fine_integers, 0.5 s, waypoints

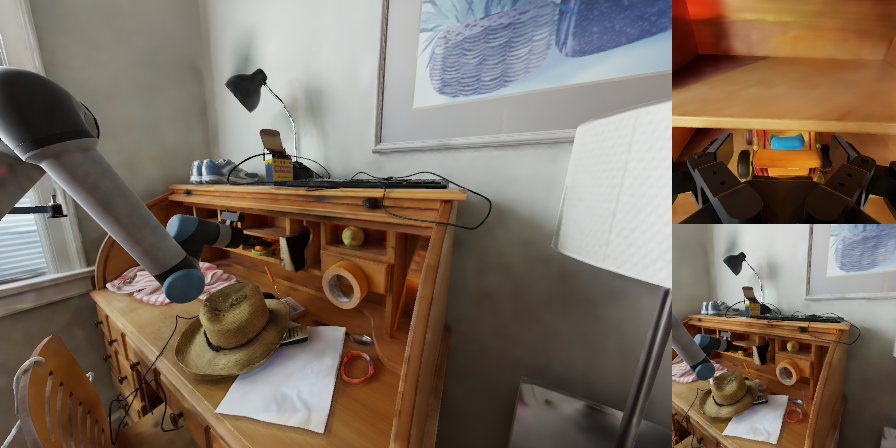R 718 -39 208, 93 1 -37, 1 -100 0, 85. Camera 196 -695 436, 83 52 -19, 53 -85 1
71782,-3853,20788,-25977,-156,-17643,8487

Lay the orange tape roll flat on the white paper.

67525,-4070,22920,-25930,-146,-17718,8500
